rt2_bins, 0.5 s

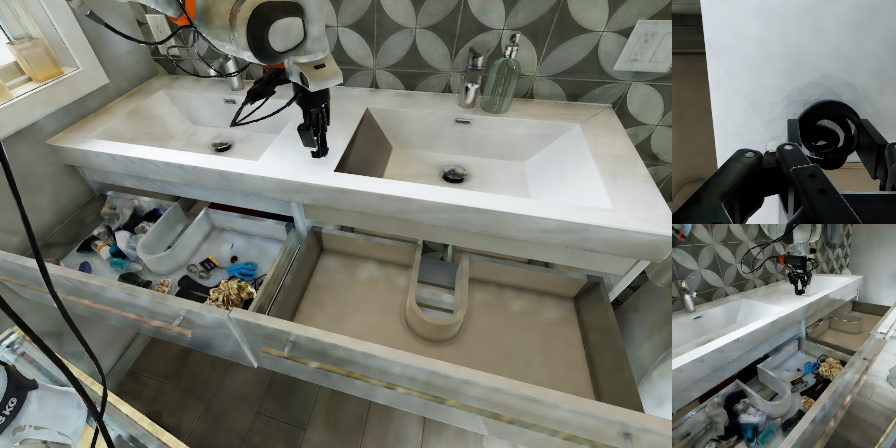R 674 -127 38, 2 0 -100, 98 19 2, 41. Camera 125 -499 450, 60 37 -71, 48 -88 -6

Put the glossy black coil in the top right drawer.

0 128 128 136 128 128 128 252
